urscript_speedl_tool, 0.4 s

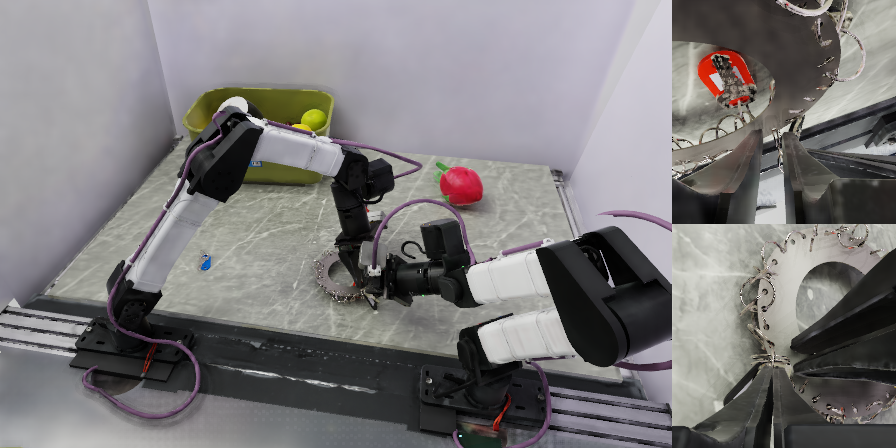R 64 650 614, -83 44 33, 9 -48 87, 1. L 52 664 656, 25 90 -35, 91 -34 -23, 12. Camera 705, 0 62 78, 100 0 0

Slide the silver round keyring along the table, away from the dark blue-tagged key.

speedl(in_tool([-0.002, -0.007, 0.000, 0.00, 0.00, 0.00]), a=5) # right
rq_move(255) # right
speedl(in_tool([-0.007, 0.003, -0.023, 0.01, 0.01, 0.00]), a=5) # left
rq_move(203) # left
